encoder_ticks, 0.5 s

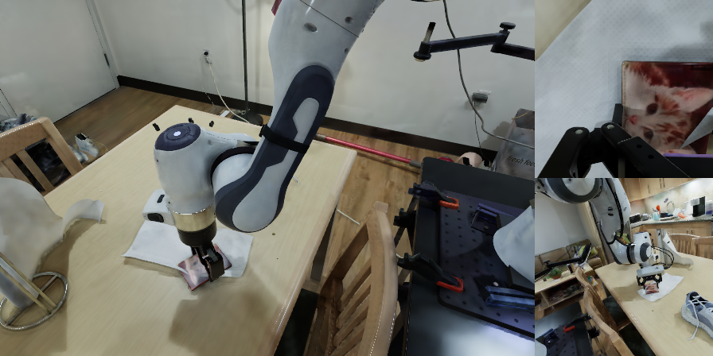R joints -2 56 18 -100 -32 152 -24, 604 184 8, 0 1 -100, -86 51 1, 76. Camera 329 485 606, 29 -69 -66, -92 -39 0
2025,2689,2252,912,1680,3776,1778,76

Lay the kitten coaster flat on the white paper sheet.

2028,2682,2249,905,1683,3775,1780,36
